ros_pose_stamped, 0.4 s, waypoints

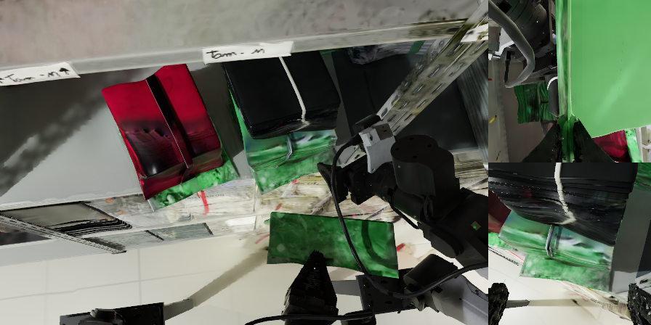R 249 -174 195, 67 36 -65, 40 -91 -11, 94. L 72 -82 239, 88 -39 -27, -26 8 -96, 10. Camera 54 33 824, 31 -4 -95, -13 -99 0
right_pose: {position: {x: 0.2486, y: -0.1740, z: 0.1950}, orientation: {x: -0.893, y: -0.163, z: -0.397, w: 0.131}}
right_gripper: {position: 0.0940}
left_pose: {position: {x: 0.0724, y: -0.0819, z: 0.2395}, orientation: {x: -0.446, y: 0.661, z: -0.512, w: 0.320}}
left_gripper: {position: 0.0097}

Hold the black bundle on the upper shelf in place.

right_pose: {position: {x: 0.2490, y: -0.1738, z: 0.1954}, orientation: {x: -0.892, y: -0.165, z: -0.400, w: 0.134}}
left_pose: {position: {x: 0.0721, y: -0.0823, z: 0.2396}, orientation: {x: -0.445, y: 0.663, z: -0.511, w: 0.318}}
left_gripper: {position: 0.0000}
